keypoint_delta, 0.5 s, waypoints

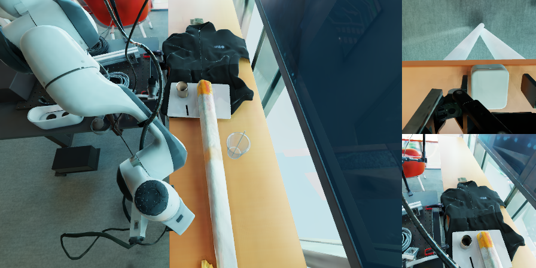R -102 746 65, -1 100 2, -9 -2 100, 67. Camera 763, 0 89 45, 100 0 0

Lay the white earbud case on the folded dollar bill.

R505502496502499500502502491
